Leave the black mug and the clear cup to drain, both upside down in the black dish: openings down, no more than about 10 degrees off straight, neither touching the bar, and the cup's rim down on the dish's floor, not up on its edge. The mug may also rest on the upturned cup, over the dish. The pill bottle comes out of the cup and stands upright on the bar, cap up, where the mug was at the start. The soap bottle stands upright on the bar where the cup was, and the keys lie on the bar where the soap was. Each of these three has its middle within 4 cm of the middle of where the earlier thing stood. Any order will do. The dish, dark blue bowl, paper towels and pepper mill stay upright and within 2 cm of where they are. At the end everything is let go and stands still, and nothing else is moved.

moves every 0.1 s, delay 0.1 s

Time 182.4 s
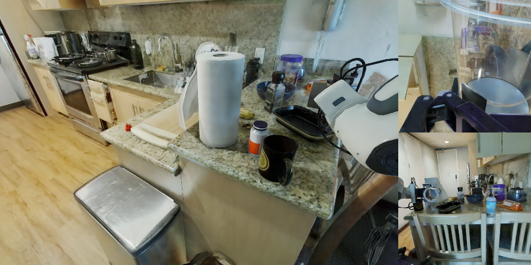C532 R595552392527508596488599495083e653468278

R509471522523503547490
R508477522523501547490
R507483522524500547490
R505491524524499547490
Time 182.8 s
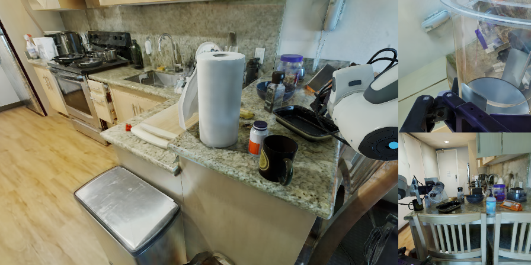C532 R598545399528500596443580517083e652468280

R504497525523498547490
R502501526523497546490
R501502526523497546490
R500507523521497541490
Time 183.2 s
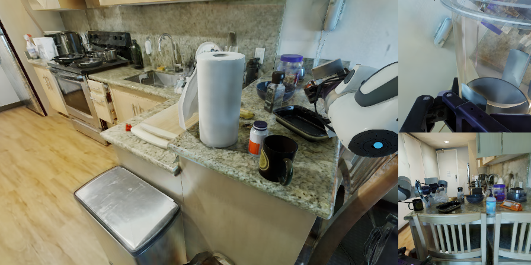C532 R601544406529492595413538530083e648468286

R499511521519497536490
R497520515514498525490
R496526511510498517490
R495528507506498509490
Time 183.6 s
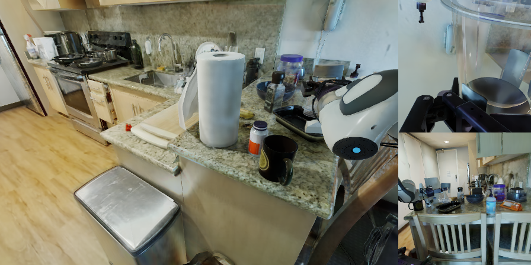C532 R602549411532488594406505533083e643469295

R494528504504498504490
R494521502503498502490
R494515501503499500490
R494508500
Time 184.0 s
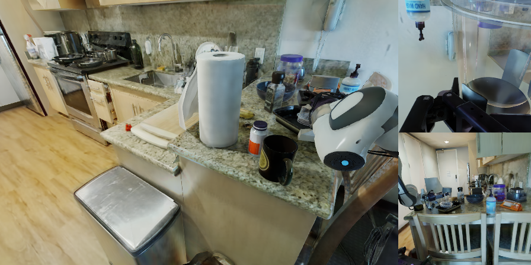C532 R602558412533488594406500533083e638471302

R494503500502498499490
R493500499502498499490
R494497498502498500490
R495495498503498500490
